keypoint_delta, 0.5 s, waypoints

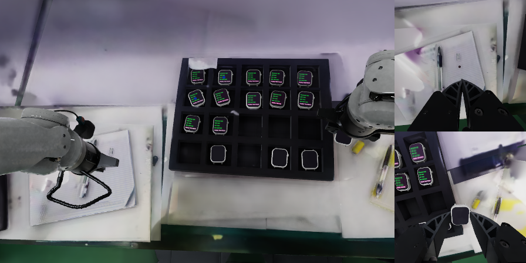R 221 768 187, 1 100 0, 96 -1 -29, 37. L -340 786 134, 1 100 -1, 99 -1 -12, 5. Camera 846, -13 96 26, 99 14 0

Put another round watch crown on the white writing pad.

R354520496517503475507497501 L501500500493500502503500500
